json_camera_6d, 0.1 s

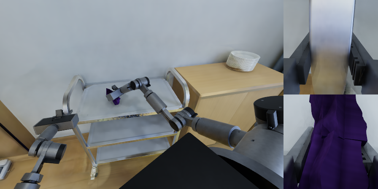R -215 6 883, -57 18 80, 67 -47 58, 27. L -426 100 712, -20 -28 94, 98 -13 16, 25. Base. Head -37 38. Camera 569, -1 -79 -61
{"right": {"position": [-0.215, 0.006, 0.883], "rotation": [-0.475, -0.867, -0.149, 0.669, -0.466, 0.580], "gripper": 0.027}, "left": {"position": [-0.426, 0.100, 0.712], "rotation": [-0.081, -0.951, -0.299, 0.977, -0.135, 0.165], "gripper": 0.025}, "base": [0.000, 0.000, 0.000], "head": [-0.643, 0.662]}

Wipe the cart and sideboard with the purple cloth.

{"right": {"position": [-0.236, 0.013, 0.873], "rotation": [-0.491, -0.856, -0.162, 0.634, -0.479, 0.607], "gripper": 0.000}, "left": {"position": [-0.426, 0.100, 0.712], "rotation": [-0.080, -0.951, -0.299, 0.977, -0.134, 0.164], "gripper": 0.000}, "base": [0.000, 0.000, 0.000], "head": [-0.641, 0.661]}
